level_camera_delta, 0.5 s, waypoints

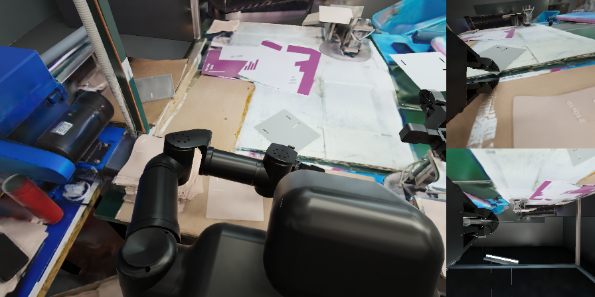R 614 494 603, 8 0 100, 0 -100 0, 2. L 253 786 577, 32 71 62, -33 70 -63, 19. Camera 802, 0 78 62, 100 0 0

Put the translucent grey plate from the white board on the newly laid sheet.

R500500500500500500498 L501505504500500500501
